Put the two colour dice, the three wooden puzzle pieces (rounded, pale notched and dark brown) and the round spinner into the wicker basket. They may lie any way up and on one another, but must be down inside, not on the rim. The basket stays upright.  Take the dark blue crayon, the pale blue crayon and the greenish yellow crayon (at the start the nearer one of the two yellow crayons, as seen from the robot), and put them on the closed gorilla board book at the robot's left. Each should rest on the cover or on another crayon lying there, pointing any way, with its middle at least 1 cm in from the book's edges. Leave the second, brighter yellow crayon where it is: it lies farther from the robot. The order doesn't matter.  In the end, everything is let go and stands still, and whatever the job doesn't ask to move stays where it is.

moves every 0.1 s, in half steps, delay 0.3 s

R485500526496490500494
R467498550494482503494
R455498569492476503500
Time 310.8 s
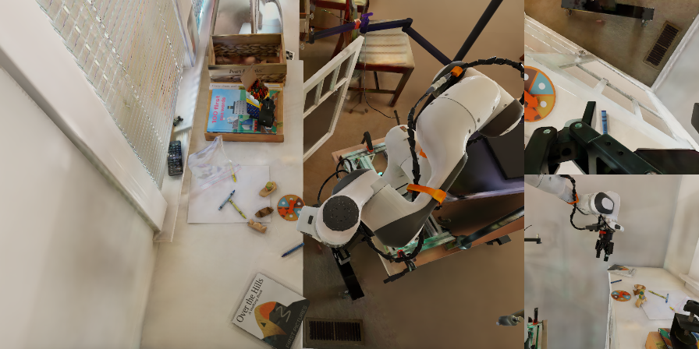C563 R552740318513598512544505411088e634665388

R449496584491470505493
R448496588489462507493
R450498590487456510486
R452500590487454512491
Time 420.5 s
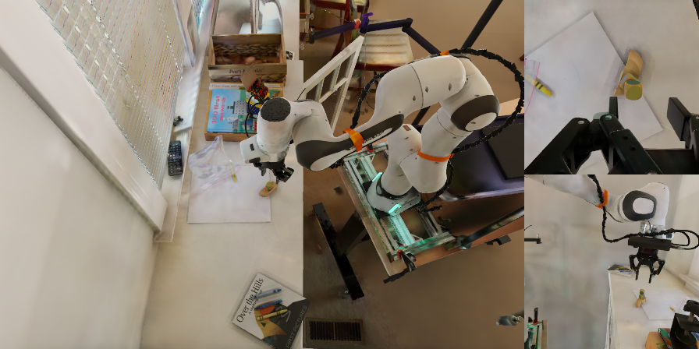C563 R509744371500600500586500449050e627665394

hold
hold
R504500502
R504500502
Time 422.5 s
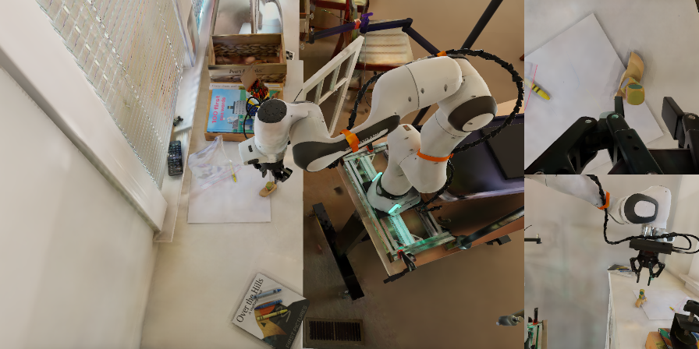C563 R509746372502600500587498450041e625665394

R494532497
R496524496499500506500
R496522496
R496524496
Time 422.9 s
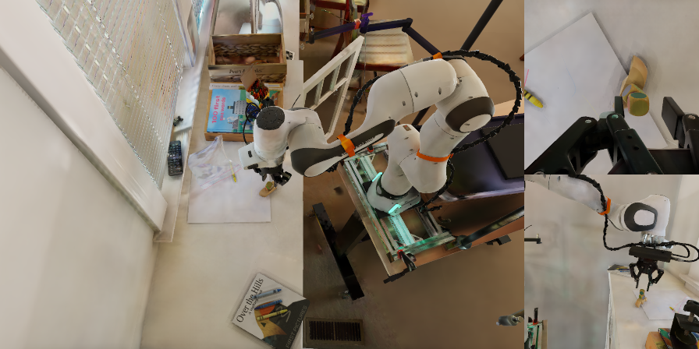C563 R509753372503600500587498451041e624665393

R496526496
R494524497
R494518497
R494514497
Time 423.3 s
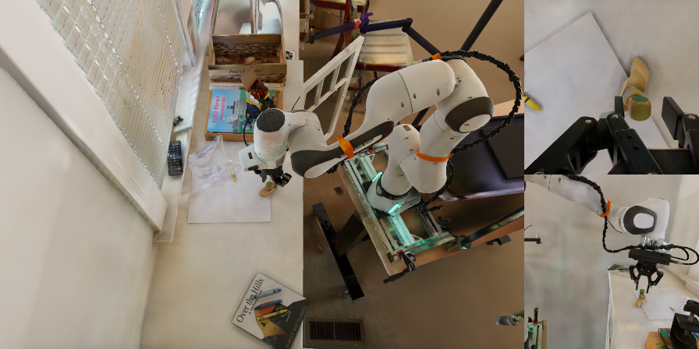C563 R509755372503600500587498451041e624665393

R494510497
R494510497
R494510497499500506460
R498508496498500504460
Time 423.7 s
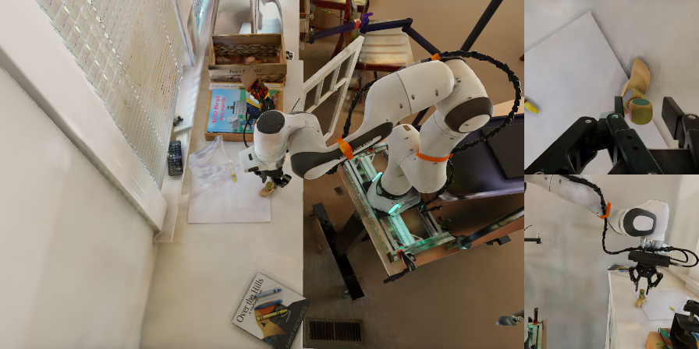C563 R509757372503600500587498451041e623665393

R500506498500500502463
R502502498500500502473
R502498498500500500481
R504500500500500500481
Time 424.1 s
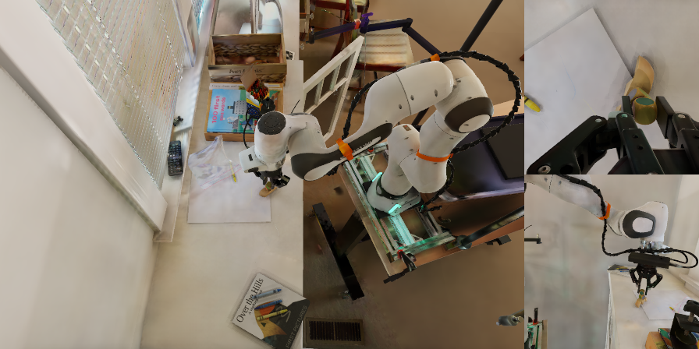C563 R508758371501600500587499451027e623665393

R504498500500500500481
R504498500
R504498500
hold
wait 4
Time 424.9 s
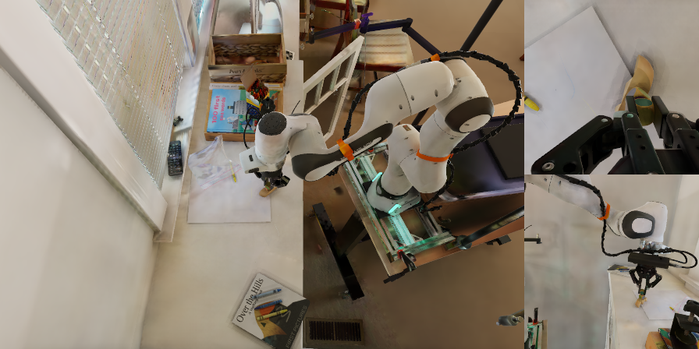C563 R508758371500600500587500451019e624665393

hold
R500482500
R500464500
R506432532
R511406563502498498490
R517390599504494498490
R522386624508490497490
R523396630510488499490
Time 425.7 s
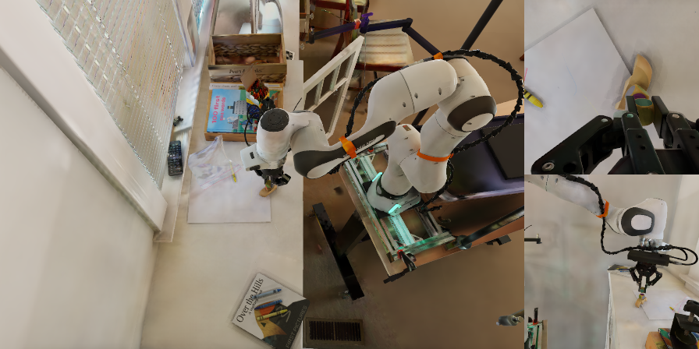C563 R508754372499600499587500451019e626665394

R522410626510488497490
R520418625512488497490
R520420627513486494490
R516428621513486494490
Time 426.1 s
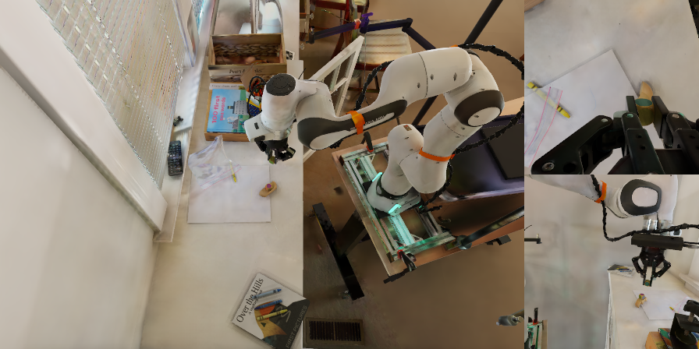C563 R511739388498600499589501454019e632665398

R515436611511486495490
R512442603511488495490
R511448599511488495490
R509452600511488495490
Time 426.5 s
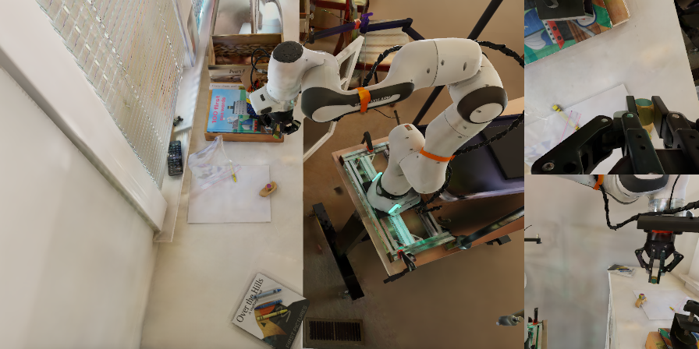C563 R514728405498600502591503459019e636665400

R509456602511488495490
R510458606513488494490
R508464608513488494490
R506468608513488492490
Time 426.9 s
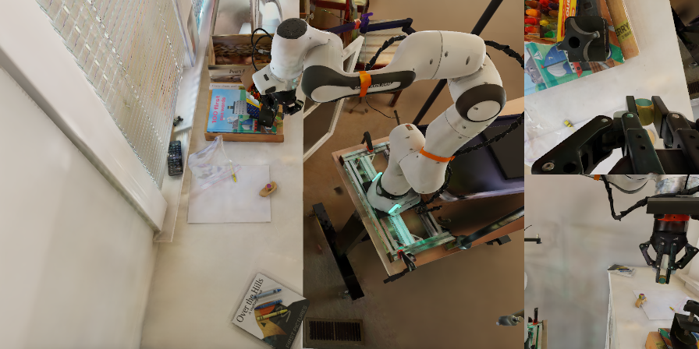C563 R516722419497600505593504464019e637666401

R502476610511488493490
R498482611513488490490
R495492613513488490490
R491498614513488490490
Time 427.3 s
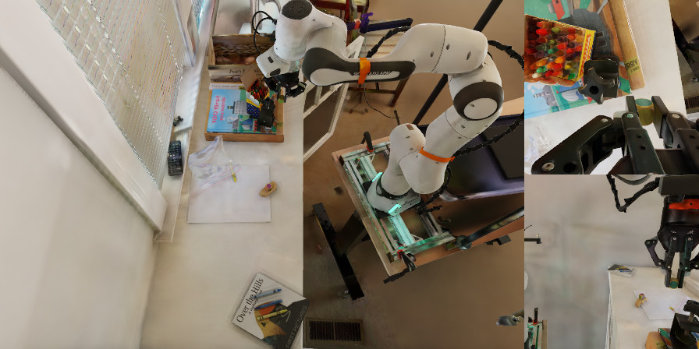C563 R518718433496600508595506469019e637666402

R489502614513490492490
R483502615513490494490
R479502615513488494490
R475504616513488494490
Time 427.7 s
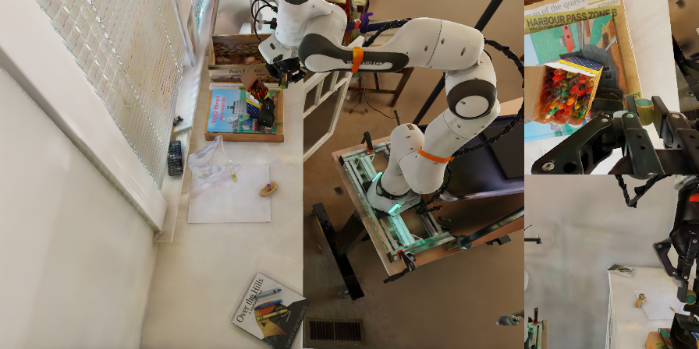C563 R519718447497599510597505475019e635666403

R473506616513488494490
R469512614513490494490
R464516611513490494490
R460520607511490495490
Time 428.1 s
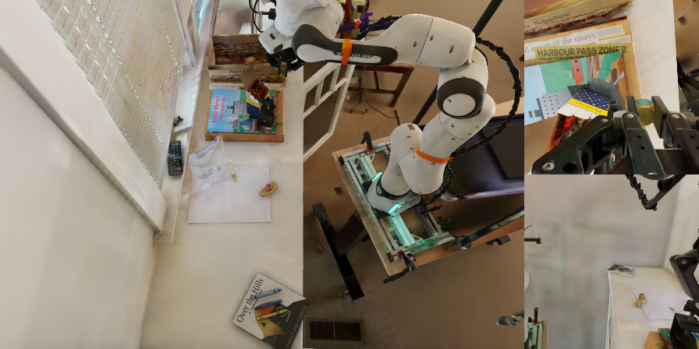C563 R519720460497599513598505479019e630666404

R458522605509490495490
R455526604508490495490
R454528606508490495490
R454530606509490495490
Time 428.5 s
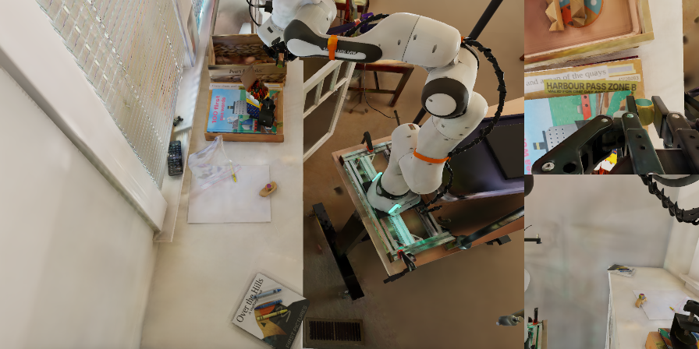C563 R517724477498598518599505485019e622666404

R454532606509492495490
R451536604509492495490
R451536602508492495490
R451540602508492495490
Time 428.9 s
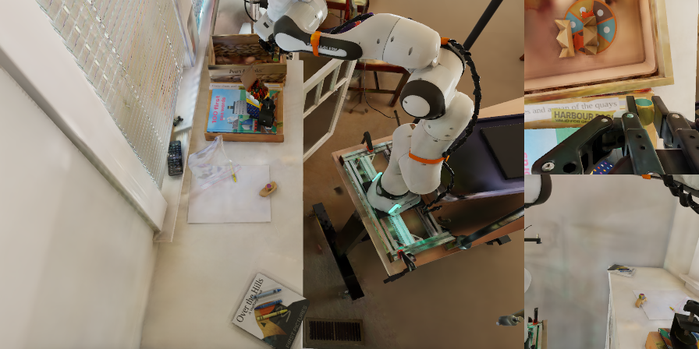C563 R513729490497598520599505489019e611668404

R451542602508492495490
R451548602508494495490
R453552600506494495490
R452558596504496496490
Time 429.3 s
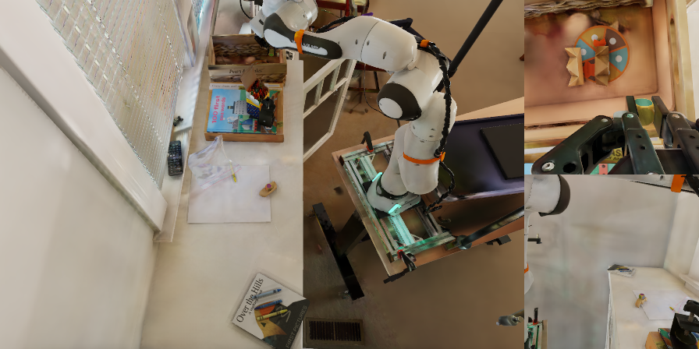C563 R509734502497598522600505492019e600672406

R452564594504496496490
R455572584504496496490
R458574571
R463560550
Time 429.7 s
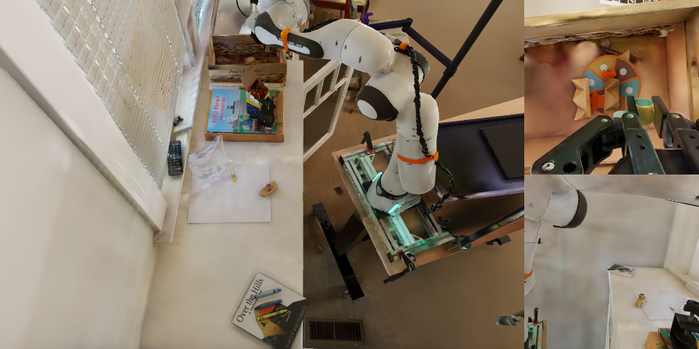C563 R505742514497597523600504493019e590678411

R470556534
R474550523
R480546516
R483544512
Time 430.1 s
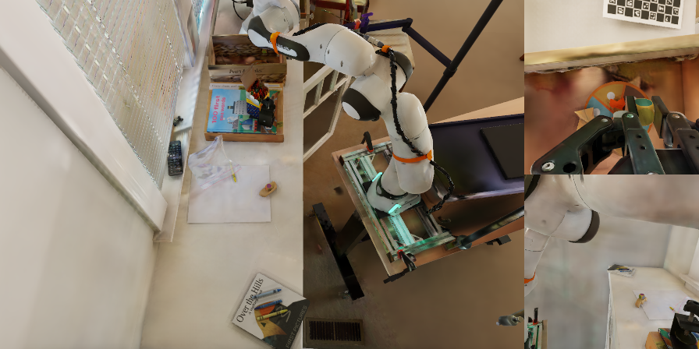C563 R502751523499597524600502493019e582685415

R485542510
R487540508
R489538507e498510518
R491538507e498508518
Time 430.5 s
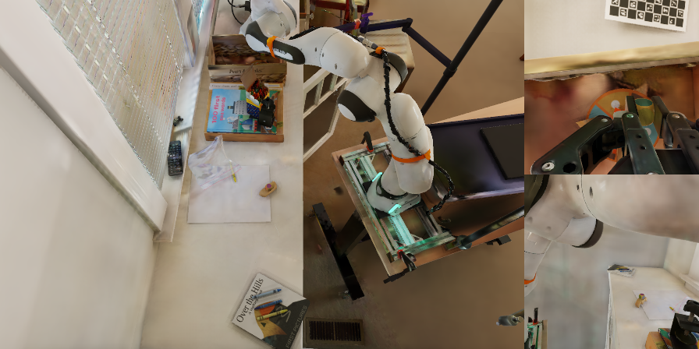C563 R501755524500597525600502494019e580687416

R493536507
R497532508
R495526507
R494520505
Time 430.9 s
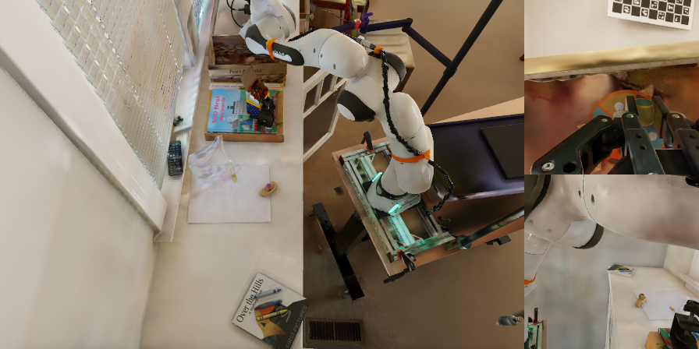C563 R500759524499597525600503494019e580688417

R495518507
R495516507
R497516506
R497516506
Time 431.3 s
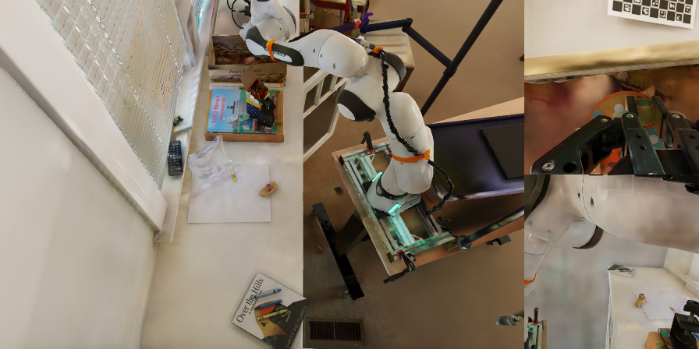C563 R500761524499597524600503494019e580688417

R497514508
R499510508
R499504506
R498500504
R496496502
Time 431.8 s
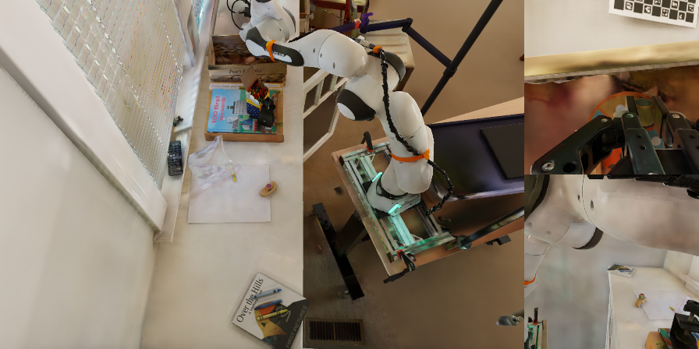C563 R499763524498597524600503495019e580688418

R496494502
R498496502
hold
hold
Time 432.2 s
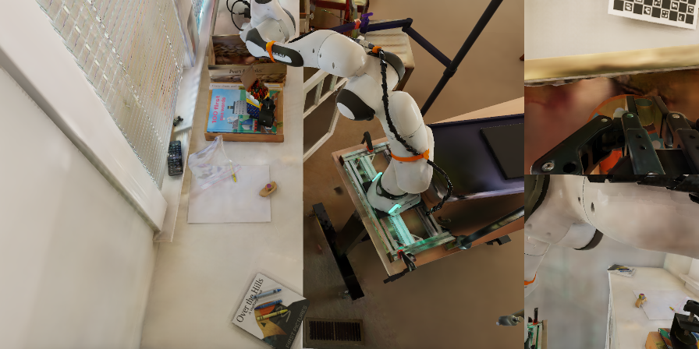C563 R499763525499597524600503495019e579688418

hold
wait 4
R502498498498500500514
R502498498498500500512
R502500498498500500512
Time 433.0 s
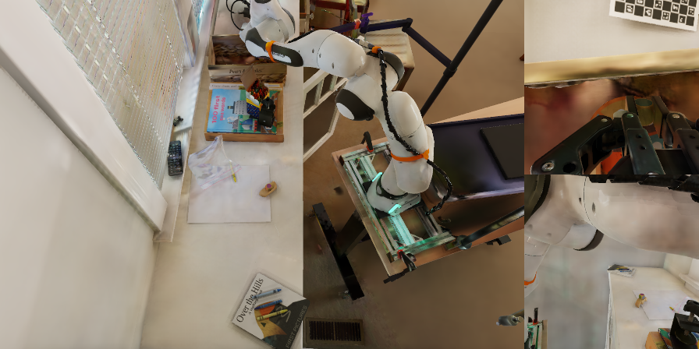C563 R499763525499597525600503495019e579689418

R502500496498500500511
R500500496
R500500496
hold
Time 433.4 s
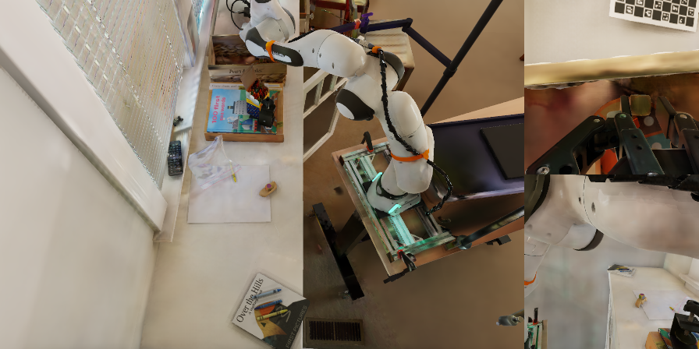C563 R499763526499597525600503495031e579689418

hold
hold
hold
hold
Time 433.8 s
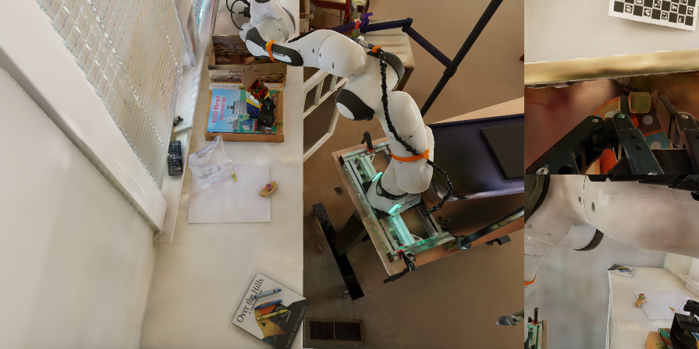C563 R499763525499597524600502495032e579689418

hold
R499474492
R500446484
R509414457
R521390433
R534378406
R543376384
R551388367500502498500
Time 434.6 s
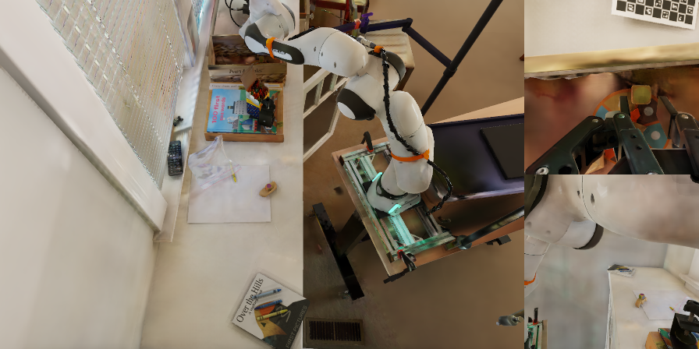C563 R499757523498597524600503496032e581687417

R559400361496500498500
R561414360494498499500
R561424364494496499500
R557442379494494499500
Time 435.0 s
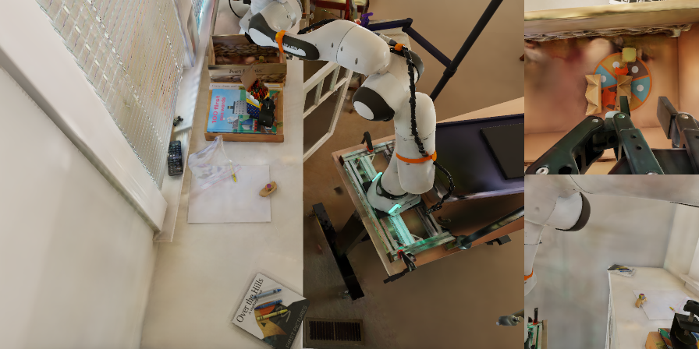C563 R501739512498597525600503497032e588679411

R548456390496494498500
R543468399496494498500
R537476401496496498500
R535482401496496498505
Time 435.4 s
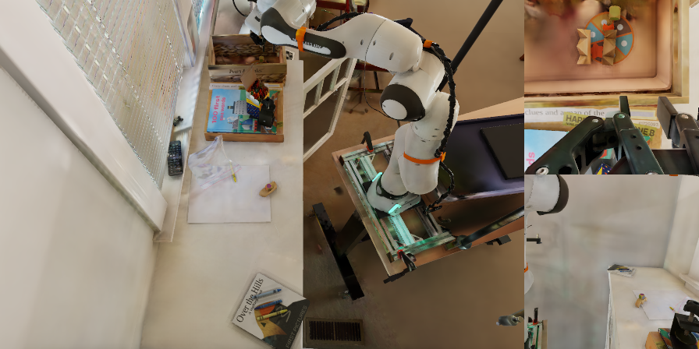C563 R507722491499598521600501501032e603671405

R533486400496494498505
R529490400498494498500
R527496398498494498500
R525502397498494498500
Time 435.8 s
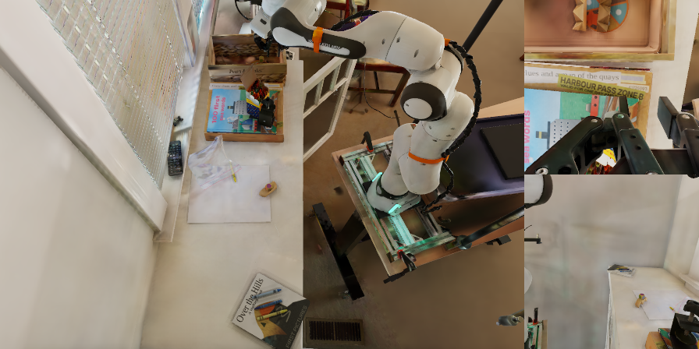C563 R511716478499598518600501505035e613667403

R520508395498492498500
R518514395498492498500
R515518398498492498500
R513522398498492496505
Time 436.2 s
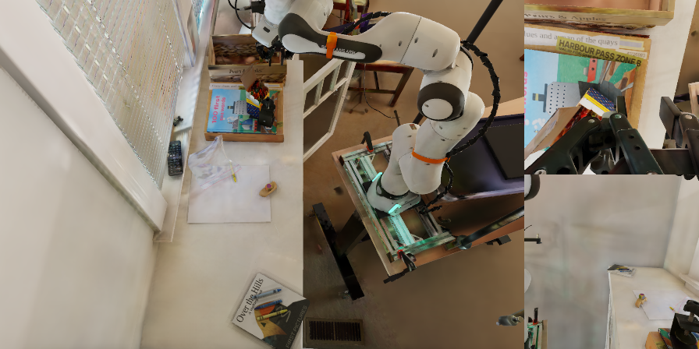C563 R512713463499599515600500510037e620666402

R511522400498492496505
R511522400498494498500
R509526400496494498500
R507530401496494498500
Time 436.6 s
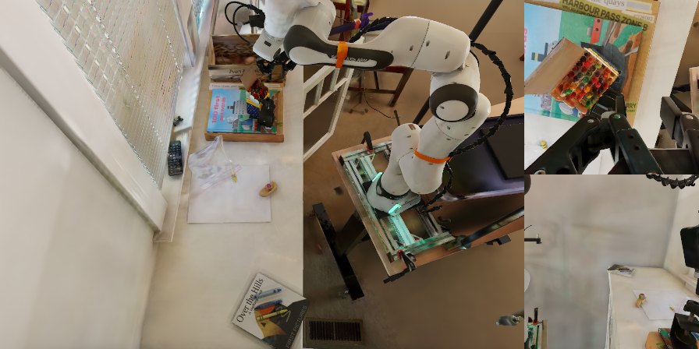C563 R513713448499599512599499516040e625665401

R507538399494492501500
R504544397494492501500
R503548399492494501500
R499552400492494503500
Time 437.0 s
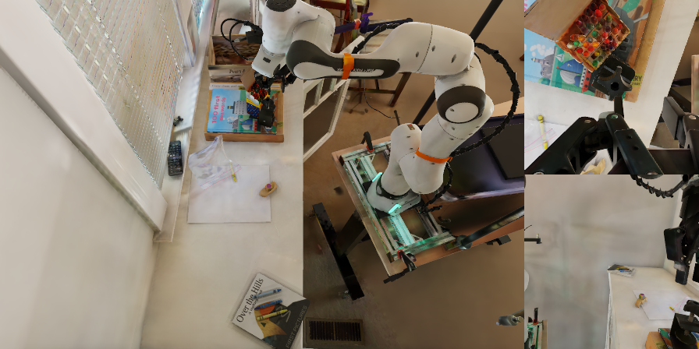C563 R512715434500599511598497521042e627665400

R495554404492494503505
R493558404492494505505
R493560404494494505505
R493560404494494505500
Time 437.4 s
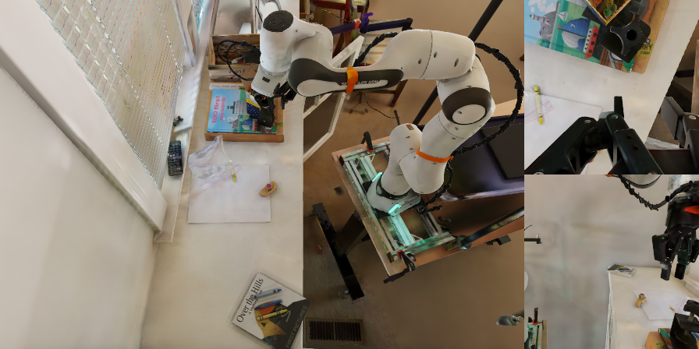C563 R512720419502600508596496526042e629665399

R493560406494496505500
R491560406493496507500
R492562408493496507500
R492562408494496505500
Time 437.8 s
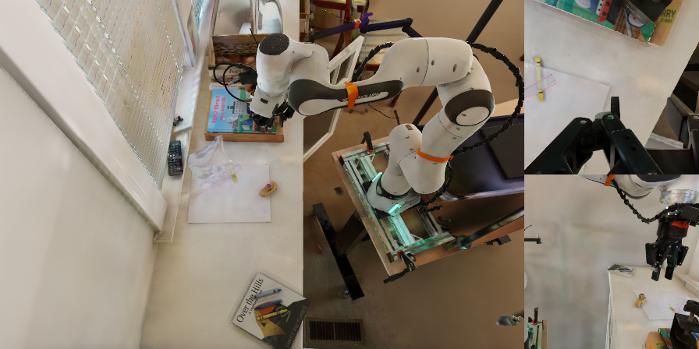C563 R511726406503600505595495531047e629665398

R492564408494498505500
R490564411494498505500
R491552435
R492550443
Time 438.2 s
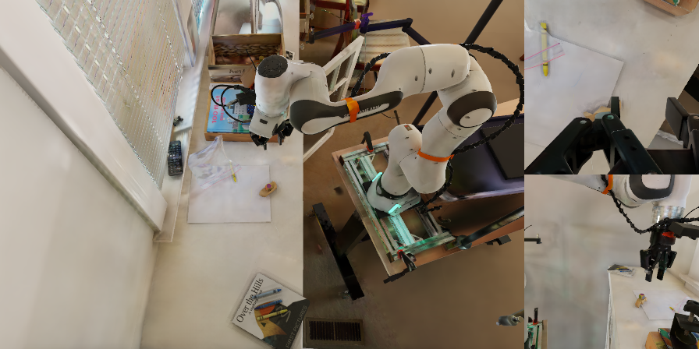C563 R509733393502600503593497535047e628665397

R490546449
R490546449496502504500
R493540455
R494540460
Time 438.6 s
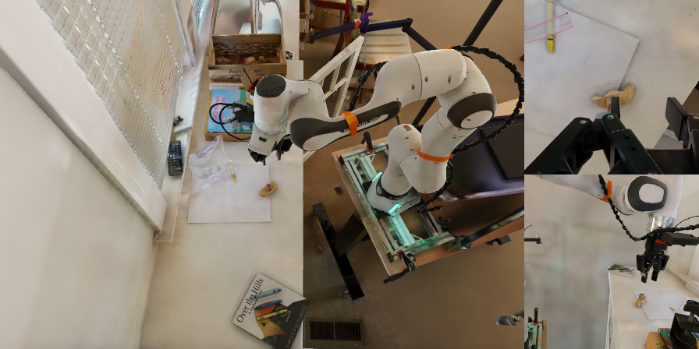C563 R509739383502600501593497538047e627665396

R494536466
R495534470
R495532472
R495532474
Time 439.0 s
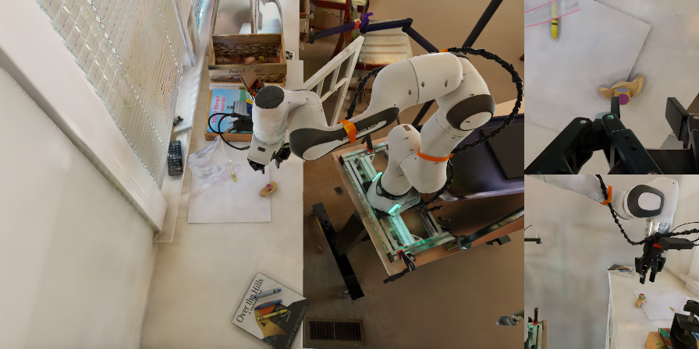C563 R508742378502600500592498539047e625665395

R495532474
R497532474
R497528476
R498524480
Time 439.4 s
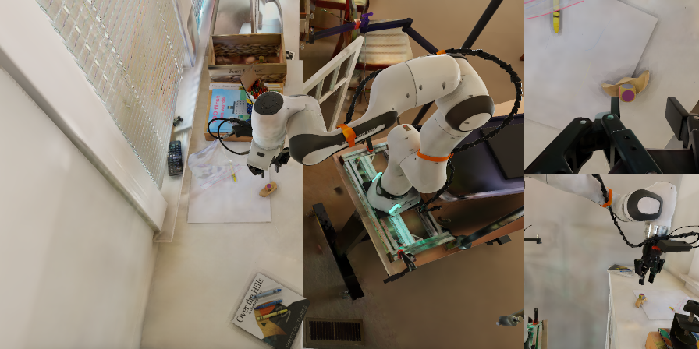C563 R507745375502600500592498539047e624665394

R498520484
R499518488
R499518488
R501516490
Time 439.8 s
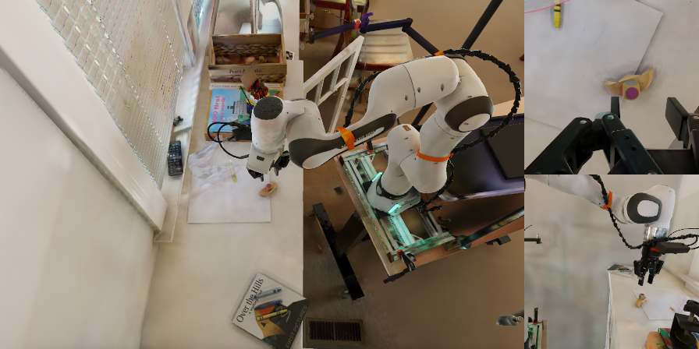C563 R507746373502600500592498539047e624665394

R501510494
R502504500
R502498504
R502496504
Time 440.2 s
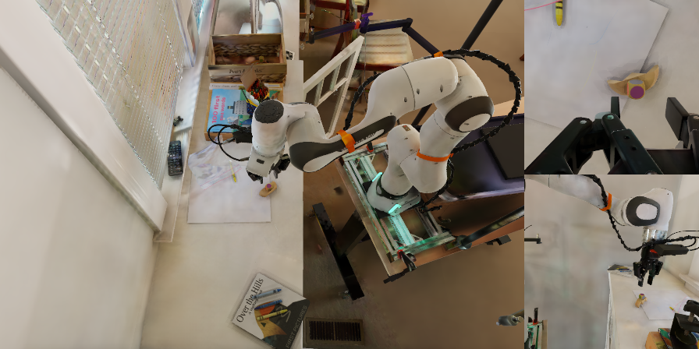C563 R507748372501600500593499537047e624665394

R502496504
R502496502
R502498500
hold
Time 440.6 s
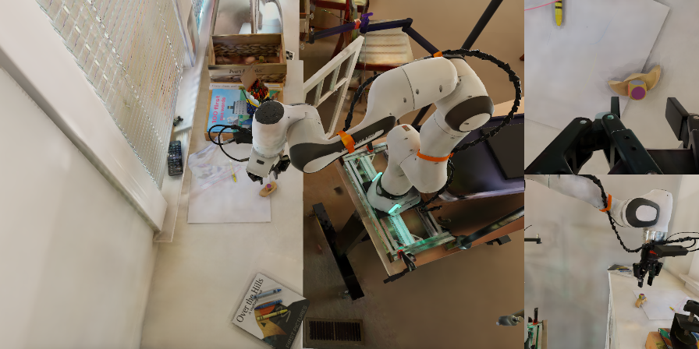C563 R507749372501600500593499537047e624665394

hold
hold
hold
hold
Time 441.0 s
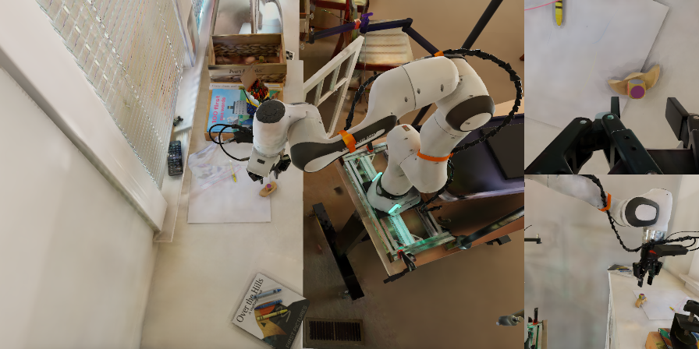C563 R507749372500600499593500537047e624665394

hold
R502522500502494500493
R502542500502492500493
R502550500500490500493
R500552502502492500500
R498546502502494500500
R494540503
R492534503
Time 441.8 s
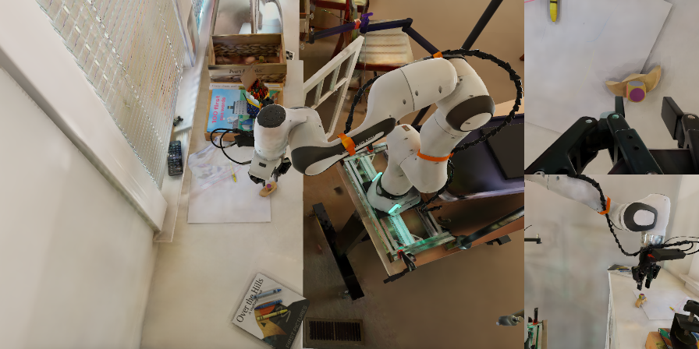C563 R508752371501600499592500538040e624665394

R492528503
R490522503
R490520503
R490520503
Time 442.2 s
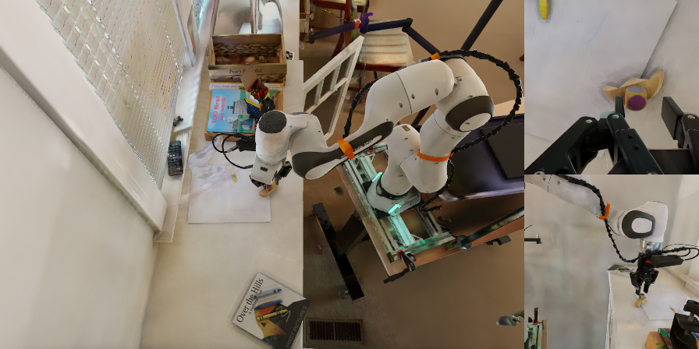C563 R509758371501600500592500539040e624665394

R490524503
R490520503
R490516503
R490510503
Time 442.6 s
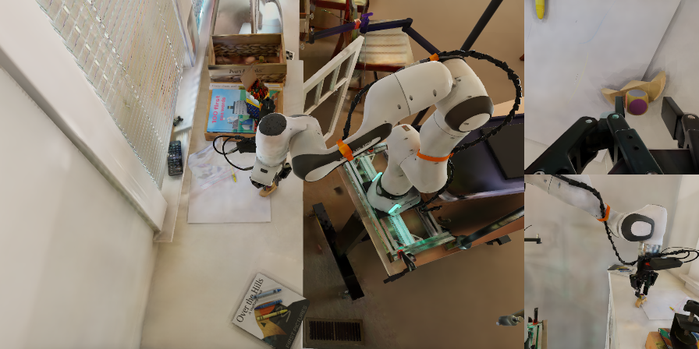C563 R509761371500600500592500539040e623665394

R490508503
R490506503
R492504503500498500460
R494500503500498500461
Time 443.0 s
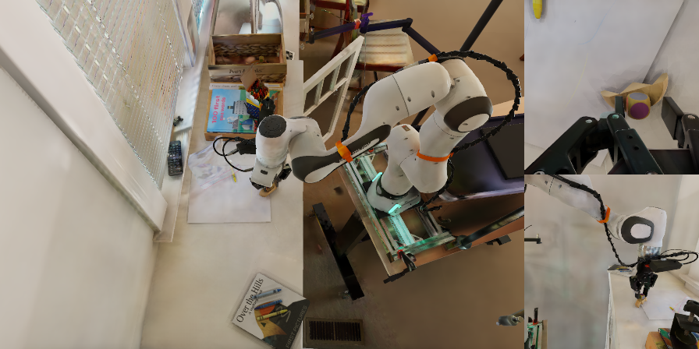C563 R508763371500600500592500540040e623665393

R494496503500500500464
R496496500500500500474
R498496500500500500481
R498498500500500500481
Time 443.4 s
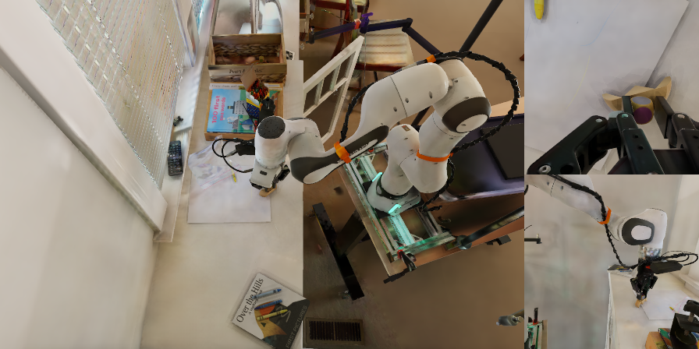C563 R508764372500600500591500541023e622665393

R500498500500500500481
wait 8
R502482500
R502464500
R511446523
R523434546
R534432569502502500490
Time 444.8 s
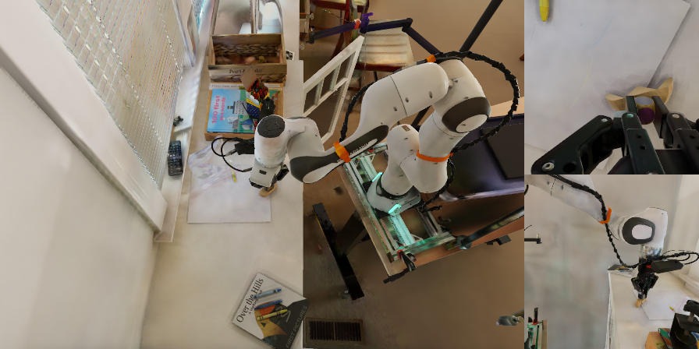C563 R507763372500600500591500541019e622665393

R541436582502504500490
R546442587504506500490
R548450587504506500490
R548454587506506501490
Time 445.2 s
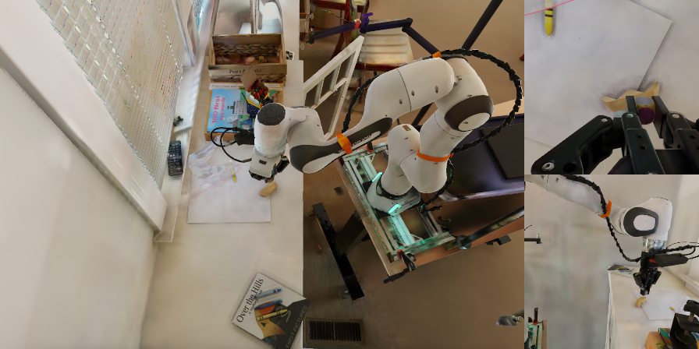C563 R508755377500600500592500540019e625665395

R548458585504506502490
R548460585504506502490
R550464585504506502490
R550466585506506501490
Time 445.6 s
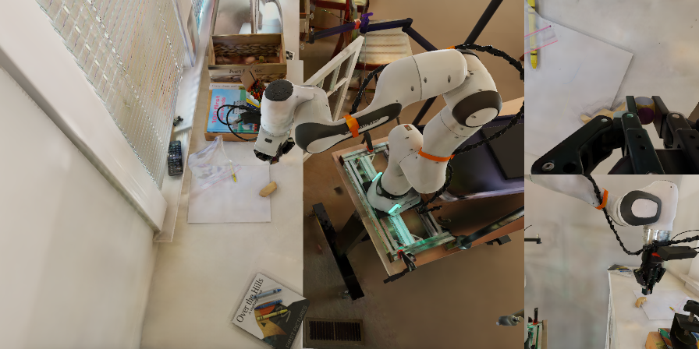C563 R512747390499600501593500537019e632665398

R550466585506508501490
R550468585506508501490
R548468583504508502490
R544468586504508504490
